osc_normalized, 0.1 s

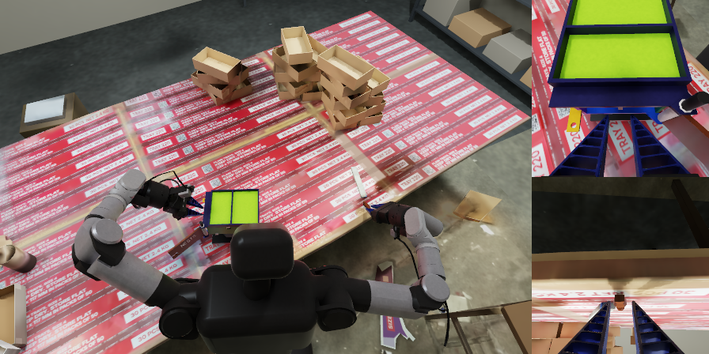R 393 -496 22, 56 27 -79, -43 90 0, 28. L 364 204 162, -3 -75 -66, -100 4 0, 28. Camera -200 -37 1220, 55 -1 -83, -6 -100 -3

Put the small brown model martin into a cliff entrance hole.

[0.002, 0.004, -0.013, 0.000, 0.000, 0.000, 0.45, 0.000, 0.000, 0.000, 0.000, 0.000, 0.000, 0.46]
